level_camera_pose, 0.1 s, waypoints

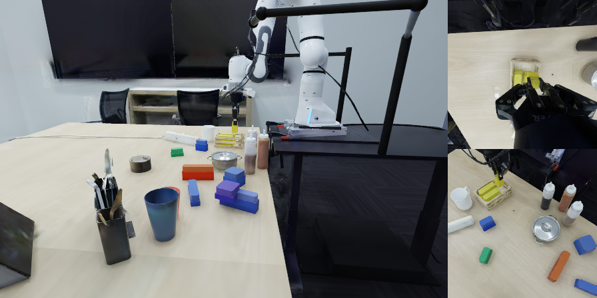R 66 288 1345, 0 100 -1, -16 -1 -99, 26. Camera 430, 0 31 95, 100 0 0
R517572586500600499484499401026

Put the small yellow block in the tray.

R522576588500600500478500402000
